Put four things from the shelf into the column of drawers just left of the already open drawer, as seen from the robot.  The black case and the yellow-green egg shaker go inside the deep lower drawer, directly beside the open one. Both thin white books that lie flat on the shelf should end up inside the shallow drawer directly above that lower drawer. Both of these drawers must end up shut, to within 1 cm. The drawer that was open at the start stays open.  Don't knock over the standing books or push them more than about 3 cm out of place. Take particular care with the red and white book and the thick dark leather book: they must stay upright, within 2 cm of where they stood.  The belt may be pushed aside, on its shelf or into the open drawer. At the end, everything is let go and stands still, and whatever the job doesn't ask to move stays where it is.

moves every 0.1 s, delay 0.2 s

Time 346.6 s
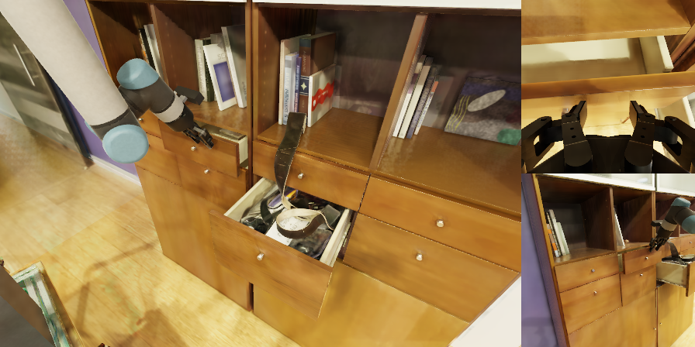C535 R457600431534582546580500440050

R508501515
R507501514
R506501513
R506501513
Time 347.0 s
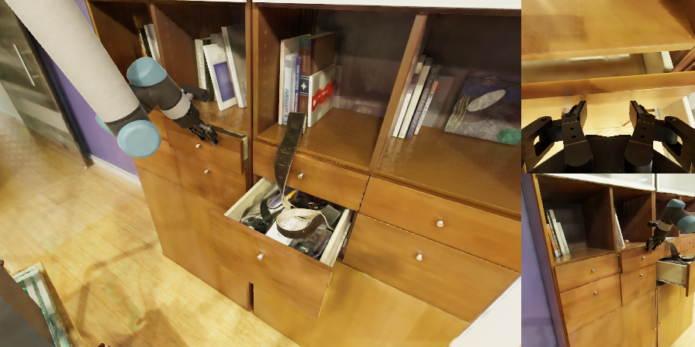C535 R461600436534582546580500440050

R505501511
R503501508
R500502504
R499502502
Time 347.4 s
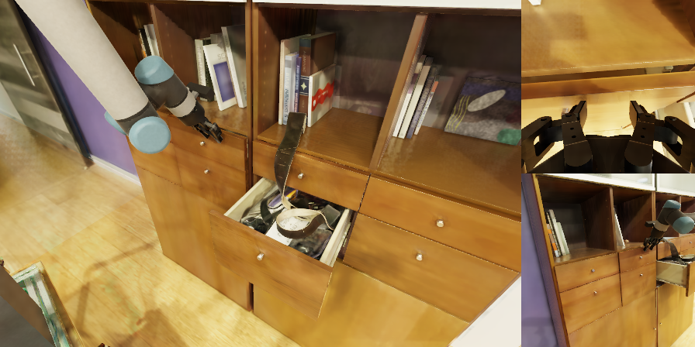C535 R463600440534582546580500440050

R499501501
hold
R492489490
R486477479
R478464468
R475460464
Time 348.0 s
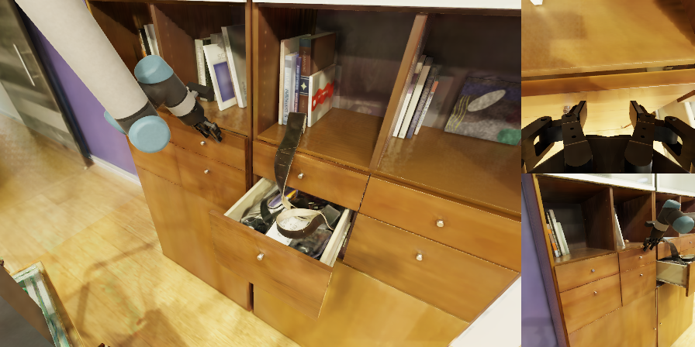C535 R461599439534582546580500440050

R483473475
R493487489
hold
hold
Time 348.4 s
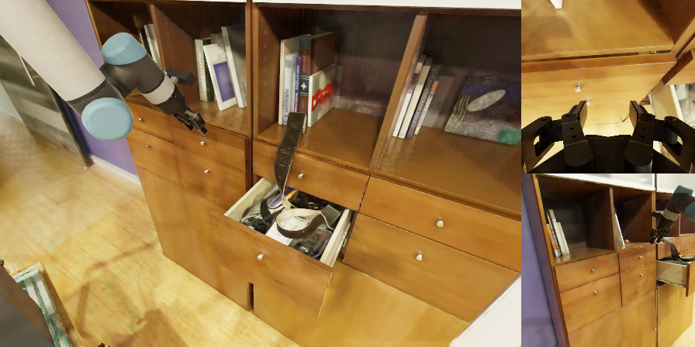C535 R454588429534582546580500440050

hold
hold
hold
hold
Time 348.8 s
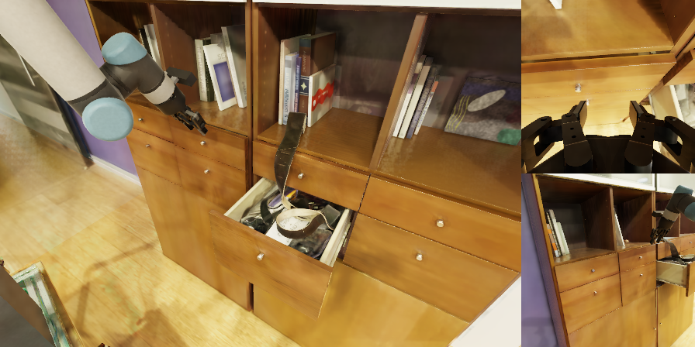C535 R454588429534582546580500440050

hold
hold
hold
hold
